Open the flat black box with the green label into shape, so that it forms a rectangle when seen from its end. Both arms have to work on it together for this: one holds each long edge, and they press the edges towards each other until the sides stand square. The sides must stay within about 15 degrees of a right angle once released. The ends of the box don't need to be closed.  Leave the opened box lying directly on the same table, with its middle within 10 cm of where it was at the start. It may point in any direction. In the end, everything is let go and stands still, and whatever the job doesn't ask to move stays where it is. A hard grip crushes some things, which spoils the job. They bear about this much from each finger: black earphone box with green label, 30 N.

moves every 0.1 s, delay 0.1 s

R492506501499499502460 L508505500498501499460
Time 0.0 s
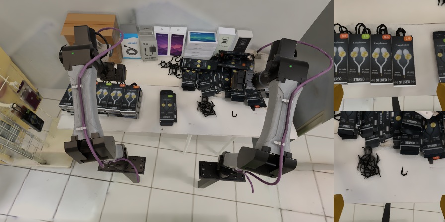C562 R585649356503589546600501491093 L446650368504588547600499494093

R484512503497499504460 L516510500496501498460
R471524505495498508460 L530521501493502495476
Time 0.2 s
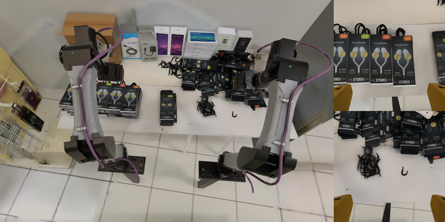C562 R584650355502590544600502491054 L448650368505589546600499492054

R461531509494498511460 L539531500490501493500
R452539512492499515460 L546539501487501492500
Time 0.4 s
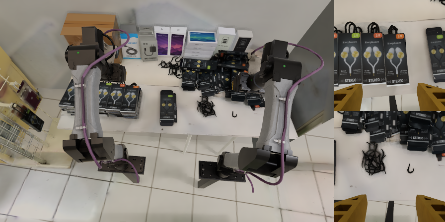C562 R578656356497592539600506494025 L455655367510591541599495488051

R446542514492499517475 L549543502486500491500
R444546516492499519492 L549546504485499490500
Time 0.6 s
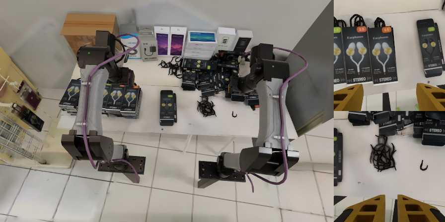C562 R572661357492593535599510495004 L461660367513593535599492486051

R444548517492500520500 L547548504485498490500
R444548518492500522500 L547549504485499488500
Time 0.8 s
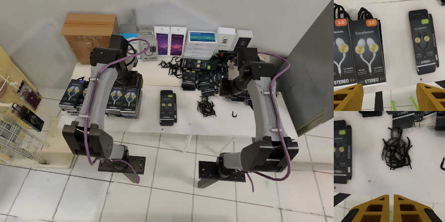C562 R564670358484594529598518496000 L469668366516595527598488485051

R443548519492500522500 L548550503485500487500
R443549518491499523500 L547552502485501486500
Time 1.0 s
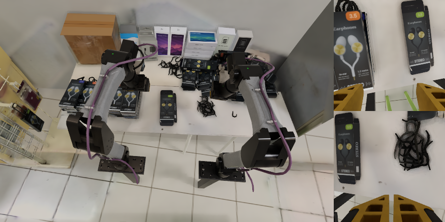C562 R554682360473594521596529495000 L477678366520596516597482486051

R443550517491498523500 L546553501485501485500
R445551516491498524500 L543556501484502485500
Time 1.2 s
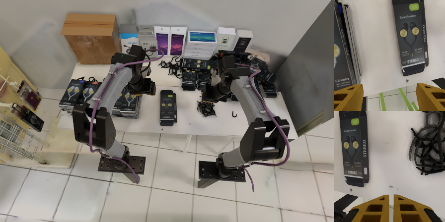C562 R548689362466593516593535494000 L482685366524597510596477486051

R446552516491497524500 L541557501484502485500
R451547514492497523500 L536552500485503485500
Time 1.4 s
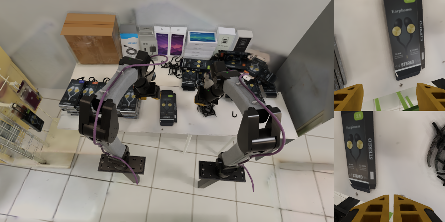C562 R539702364455589508589546491000 L489697366530595499595470488051

R455541513494497522500 L532547498486503486500
R463529510496498519500 L525535497489502488500
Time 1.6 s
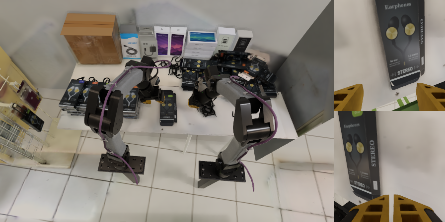C562 R533711365447585503584553490000 L493706366535593492593464489051

R470521508497498516500 L521527496491502489500
R477511505498499513500 L515518494493502492500
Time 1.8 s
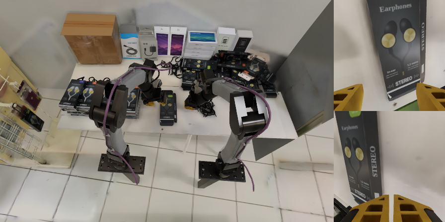C562 R529715367442581502581558489000 L496711367539592489591460490051

R483507502498499510500 L512513493493502493500
R487503498498499507500 L509508491494502495500
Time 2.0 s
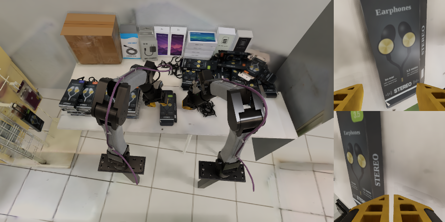C562 R527717369439579502578561489000 L497713368541591488590458490051

R490502497498498505500 L507506490494501496500
R492502495497498504500 L505504490495501497500
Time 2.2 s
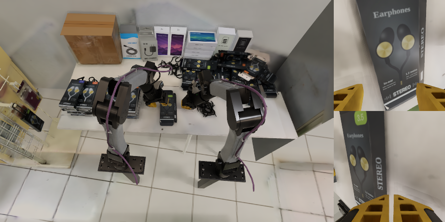C562 R527717369438578503578562490000 L497714368542590488590457491051

R493502494497499504500 L505504489495501497500
R494502494496499504500 L504504488494501498500
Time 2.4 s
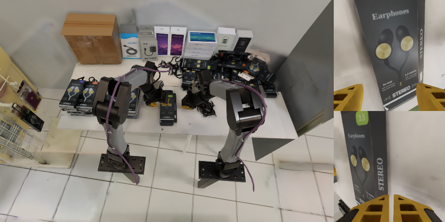C562 R526717369437578503577563490000 L498714368542590488590457490051

R494502494497499504500 L504503488494501498500
R495502495497499503500 L503502490495501498500
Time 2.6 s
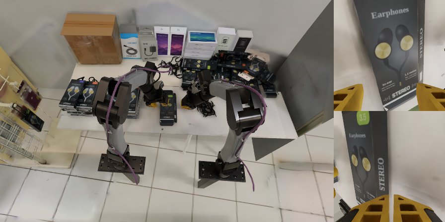C562 R526717369436577502576564490000 L498714367543589487589456490051

R497501496 L502502491495501499500
R498500498 L500502492496501500500
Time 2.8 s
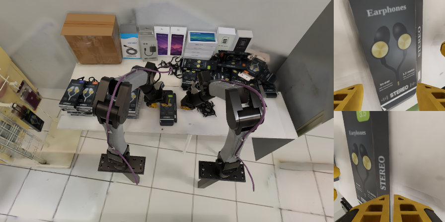C562 R525717368435576500575565489000 L499714367544589485589455491051

L499501494
L499500496
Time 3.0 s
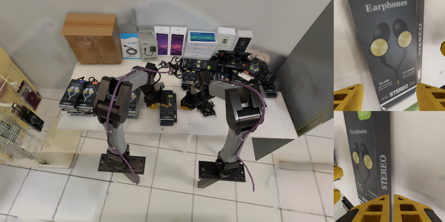C562 R525717368435576500575565489000 L499715366544588484589454492051

L499500498
hold
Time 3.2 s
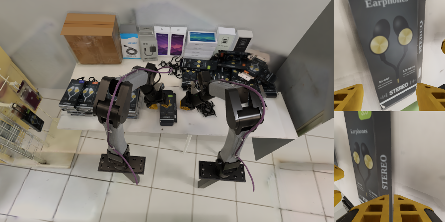C562 R525717368434575500575565489000 L499715365544588483589455492051

hold
hold
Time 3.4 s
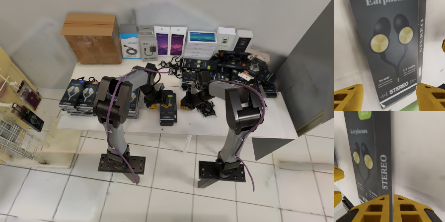C562 R525717368434575500575565489000 L499715365544588483589455492051

hold
hold
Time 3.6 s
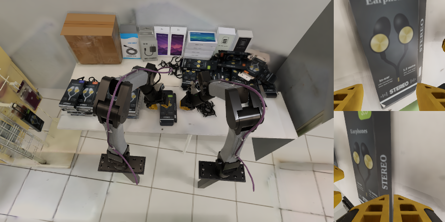C562 R525717368434575500575565489000 L499715365544588482589455492051

R499504502500499498500 L501505502500501499500
R498507504499498498500 L502509502498501499500
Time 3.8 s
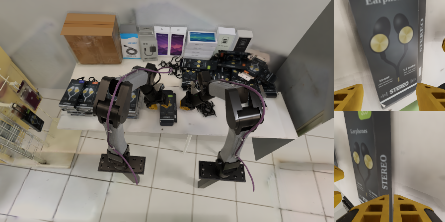C562 R524717368434575500575565489000 L499715365543588482589455492051

R498507505500498497500 L502509503
R499505507501498498500 L503507504
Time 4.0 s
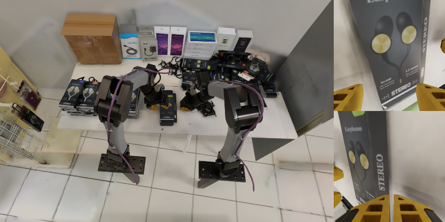C562 R524720367435576497576564488000 L499718364543588479589455492051

R499502509504499498500 L503504505
R499503509504499499500 L504505505503500498500
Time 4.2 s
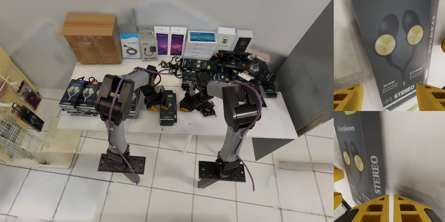C562 R524721367435576496576564487000 L499718364543588478589455493051

R499502508504499499500 L504505505503500498500
R499503508504499499500 L504507505502500498500
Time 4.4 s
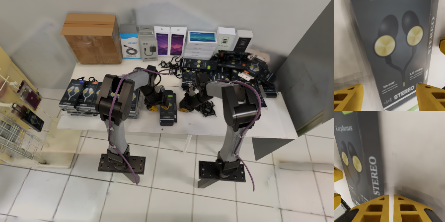C562 R523722367435576496576564487000 L499719364543588478589455493051

R499504507504499499500 L504507505503499498500
R499503507504499499500 L504505505503499498500
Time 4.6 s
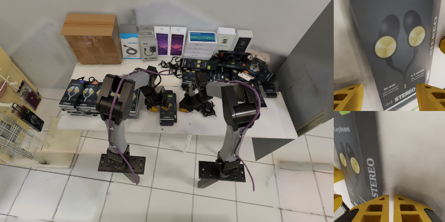C562 R523722367435576496576564487000 L499720364543588478589455493051

R500502506504499498500 L504503505503499498500
R501502505503500498500 L503502505503499499500
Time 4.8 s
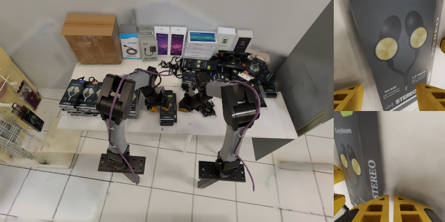C562 R523722367435576496576564488000 L499720364543587478589454492051

R501502505503500498500 L503502505
R502502505503500498500 L503502505
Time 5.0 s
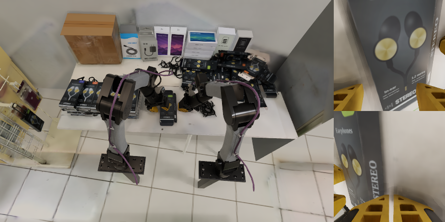C562 R523722368435576496575565489000 L499720364544587478588454492051

R502503505503500498500 L503502505
R502502504502500498500 L502502504
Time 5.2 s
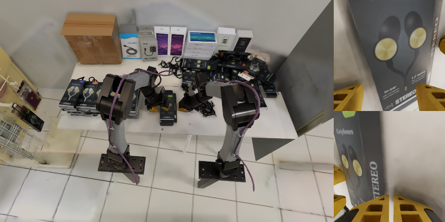C562 R523722368435576497575565489000 L499720364544587478588454492051

R502502504 L502502504
R502502503 L502502504
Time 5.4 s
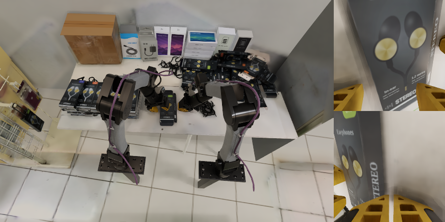C562 R523722368435576497575565489000 L499720364544587478588454492051

R502502503 L502502504
R502502503 L502502504
R499502502 L505501504
R497503502 L508500504
R496503502 L510499504
R496503501 L511499505
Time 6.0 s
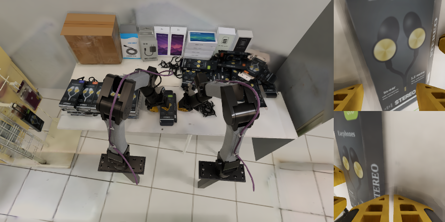C562 R522722369435576498576565491000 L501720364544587479588454490051

R497503499 L508497505
R498503498 L506495507501497499500
